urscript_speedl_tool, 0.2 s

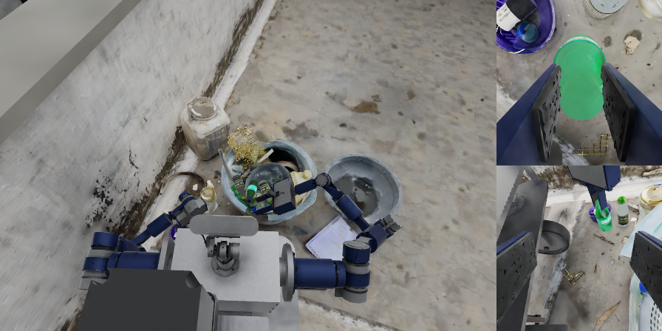R 68 1169 524, -82 56 -13, 7 31 95, 67. L -245 1398 533, 0 100 1, 78 0 62, 26. Camera 1554, 2 85 53, 100 -2 0

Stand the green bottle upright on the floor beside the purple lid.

speedl(in_tool([0.000, 0.000, 0.000, 0.00, 0.00, 0.00]), a=5) # right
rq_move(56) # right
speedl(in_tool([0.015, 0.003, 0.056, -0.05, -0.14, 0.00]), a=5) # left
rq_move(210) # left
